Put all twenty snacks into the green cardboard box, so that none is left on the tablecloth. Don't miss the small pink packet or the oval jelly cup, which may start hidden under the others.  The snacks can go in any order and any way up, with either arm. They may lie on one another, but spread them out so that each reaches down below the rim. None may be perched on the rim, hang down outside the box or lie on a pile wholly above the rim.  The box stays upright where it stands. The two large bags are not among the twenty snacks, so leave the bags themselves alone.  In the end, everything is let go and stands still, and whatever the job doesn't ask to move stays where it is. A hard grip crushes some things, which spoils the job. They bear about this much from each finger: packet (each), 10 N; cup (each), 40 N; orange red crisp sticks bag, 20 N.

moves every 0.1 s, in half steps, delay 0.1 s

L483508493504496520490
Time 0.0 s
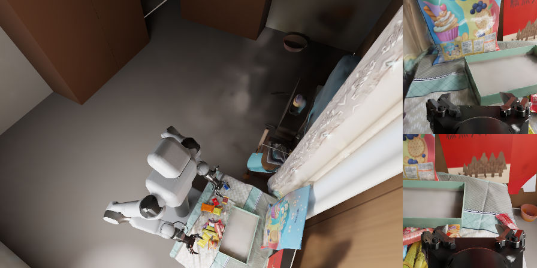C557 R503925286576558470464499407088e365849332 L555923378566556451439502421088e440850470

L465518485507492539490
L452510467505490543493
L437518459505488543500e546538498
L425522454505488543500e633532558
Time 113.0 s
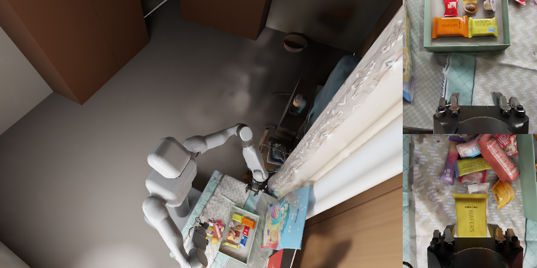C557 R502951298507600495586492449059e490800256 L598934381491598483409498541056e567795445

R561430487508498498500
R545462483
R519488490
hold
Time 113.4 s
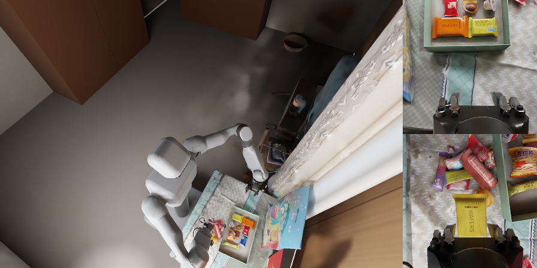C557 R510940297508600499586493449059e491785258 L598934381491598483409498541056e567795445

hold
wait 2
R526498493504500500500
R555498484507500501500
R600496467505500497500
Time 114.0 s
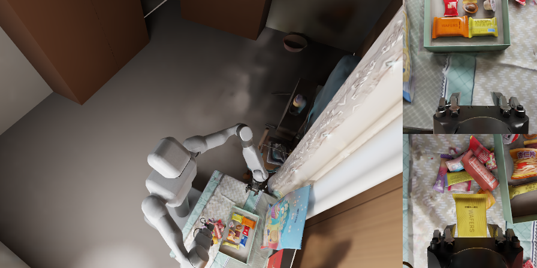C557 R512940297506600502586495449059e491784258 L598934381491598483409498541056e567795445

R625498462507500496500
R640498456507500496500
R638500453507500496500
R637500456507502496500e514540506
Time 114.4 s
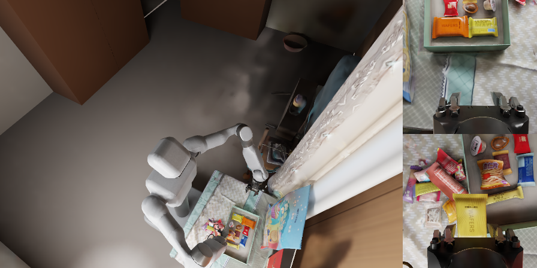C557 R535939290507599508586498449059e495785261 L598934381491598483409498541056e567795445

R636500454507502496500e514552504
R636512456507502496500
R633524456507502496500
R597550468505502497500e522600524
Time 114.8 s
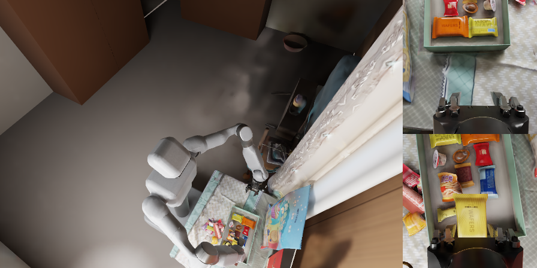C557 R561941283507599515586501450059e500795264 L598934381491598483409498541056e567795445

R563572473503502496500e509610520
R524568489
R509550495
R505528497
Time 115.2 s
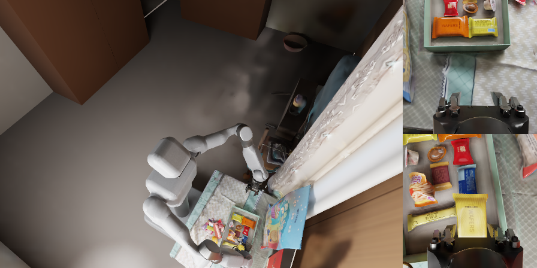C557 R571953279509598517586501449059e503813269 L598934381491598483409498541056e567795445

R502522504
R502512504500500500513e491520496
R500506504500500500513e488516491
R500502504502502499509
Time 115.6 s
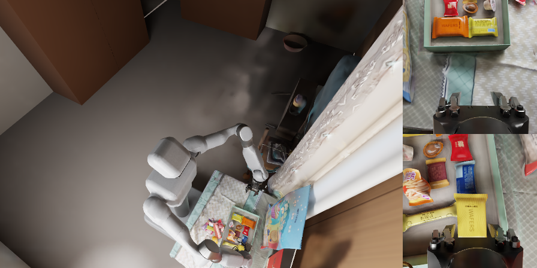C557 R571957279509598517586501450065e502817270 L598934381491598483409498541056e567795445

hold
R497502504
hold
hold
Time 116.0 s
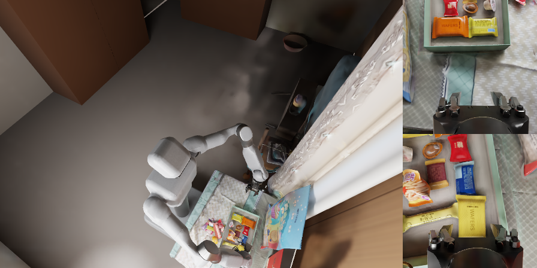C557 R571957279509598517586501449071e502818269 L598934381491598483409498541056e567795445

R500484500
R500466500
R491432505498500501500
R475408513496500502500
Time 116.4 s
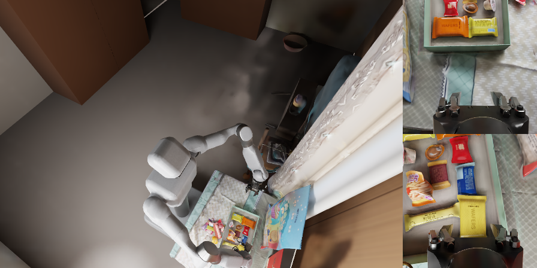C557 R570952279509598516586501449071e500814267 L598934381491598483409498541056e567795445

R433426536495498503490e451424442
R393456555493496504490e439444442
R368484576497496506493
R371492576497494506500
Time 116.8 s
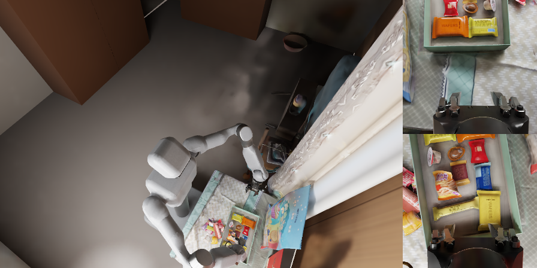C557 R556940283507599510586499448062e492800257 L598934381491598483409498541056e567795445

R367498569495496507500
R365498566492496507500
R368504567492496507500
R368512567495496507500e496504497
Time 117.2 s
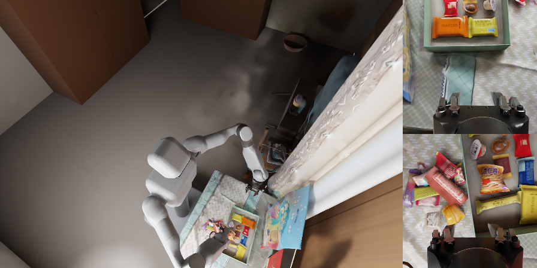C557 R531940295504600504587498450062e485798251 L598934381491598483409498541056e567795445

R396544552496498509500e521524514
R425568534495496507500
R463564515
R483552502e535522527
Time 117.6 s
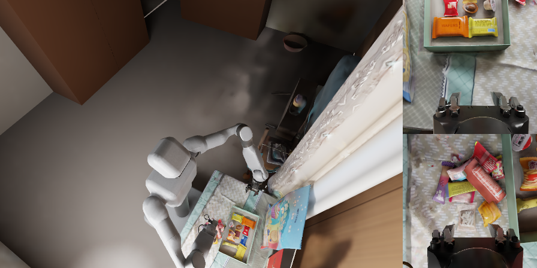C557 R512949305500600501587500452062e487803253 L598934381491598483409498541056e567795445

R504534495e541500530
R502522492
R505508493
R501504497e511496508
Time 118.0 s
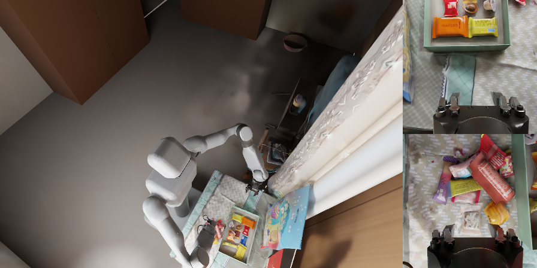C557 R512955305500600500588501452062e492806257 L598934381491598483409498541056e567795445

Re509496509
R503500496
R504498495
R503498496
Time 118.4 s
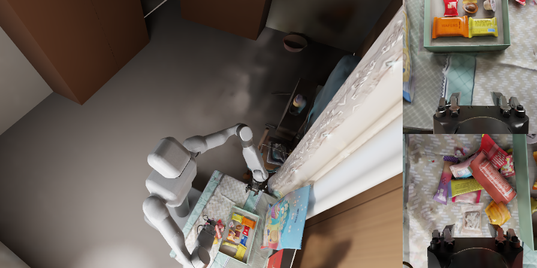C557 R511956305499600500588501452062e493805258 L598934381491598483409498541056e567795445

hold
hold
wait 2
R500506500500502500495
R497512499500504500495
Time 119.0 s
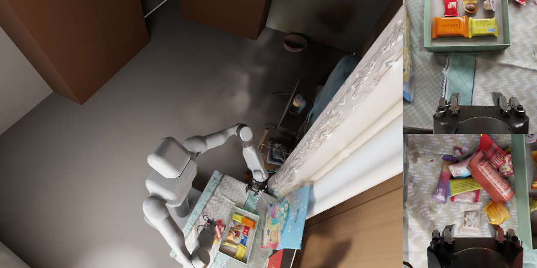C557 R512956304500600500587500451061e493805258 L598934381491598483409498541056e567795445

R498510501500504500495e526492522
R499510503e535486531
R503512496
R499516494
